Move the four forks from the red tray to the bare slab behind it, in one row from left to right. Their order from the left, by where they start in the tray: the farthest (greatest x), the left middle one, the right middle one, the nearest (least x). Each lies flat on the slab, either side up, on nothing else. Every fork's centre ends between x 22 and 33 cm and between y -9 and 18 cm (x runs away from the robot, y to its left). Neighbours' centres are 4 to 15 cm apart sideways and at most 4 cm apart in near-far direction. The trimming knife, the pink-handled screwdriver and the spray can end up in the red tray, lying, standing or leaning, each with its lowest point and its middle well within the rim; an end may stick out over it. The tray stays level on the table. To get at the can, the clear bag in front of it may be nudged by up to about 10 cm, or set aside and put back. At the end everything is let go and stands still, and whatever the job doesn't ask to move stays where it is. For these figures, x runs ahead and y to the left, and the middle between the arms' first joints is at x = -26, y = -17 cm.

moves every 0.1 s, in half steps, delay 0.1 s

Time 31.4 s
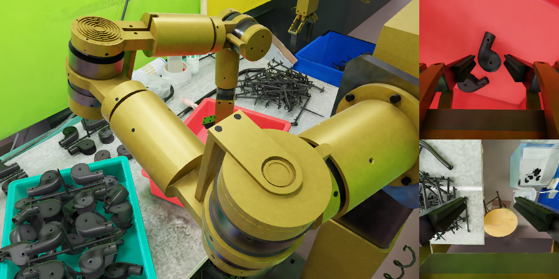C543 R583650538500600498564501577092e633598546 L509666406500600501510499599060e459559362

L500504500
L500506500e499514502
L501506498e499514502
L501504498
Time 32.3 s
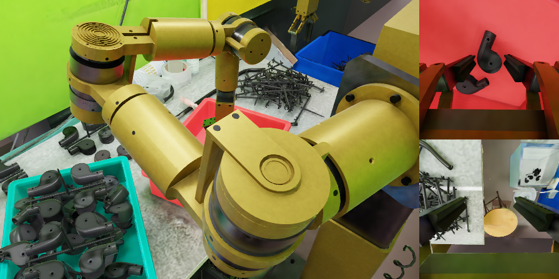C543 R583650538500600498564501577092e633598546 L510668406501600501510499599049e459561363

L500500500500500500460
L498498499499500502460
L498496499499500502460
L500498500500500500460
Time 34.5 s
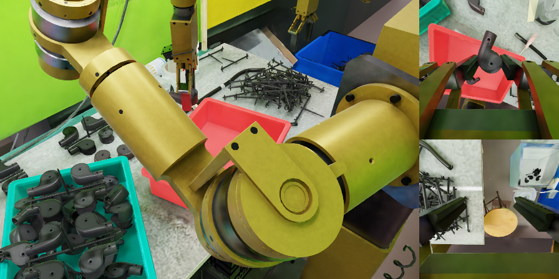C543 R583650538500600498564501577092e633598546 L487624420500599510512490599044e457538351

hold
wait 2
L492514509498500499490e502510508
L466556529495502497490e496540523
L432612543493504496490e491576534
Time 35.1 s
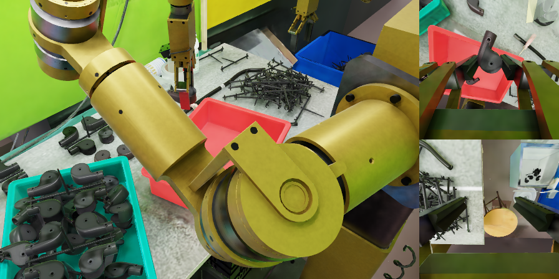C543 R583650538500600498564501577092e633598546 L485626421501600510513490599044e457540352

L406656537490504497490e487600537
L396670515487504502490e492606533
L404658494486504503490e496598526
L438608486489502503490e498566515
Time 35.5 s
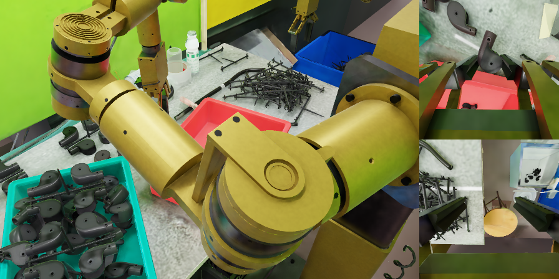C543 R583650538500600498564501577092e633598546 L465656428501600504518496598044e455557358

L476548490e500528504
L498512496
hold
hold
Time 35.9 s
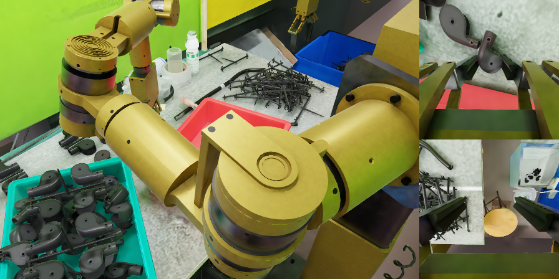C543 R583650538500600498564501577092e633598546 L460666427501600500518500598044e456565361

hold
L500502500
L500504500
L500504500
L500504500
L500506500
L500506500
L500506500
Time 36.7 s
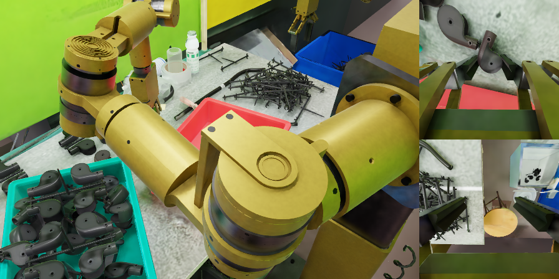C543 R583650538500600498564501577092e633598546 L460667427501600500518500598044e456565361

L500506500
L500506500
L500504500
hold
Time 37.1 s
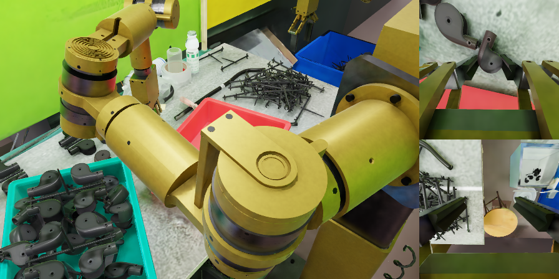C543 R583650538500600498564501577092e633598546 L460667427501600500518500598044e456565361

hold
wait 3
L500502500500500500515
L500502500500500500515
L500500500500500500514
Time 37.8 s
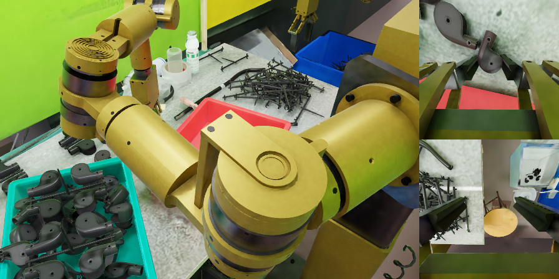C543 R583650538500600498564501577092e633598546 L460668427501600500518500598053e456566361

hold
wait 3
L500488500
L500476500
L500472500
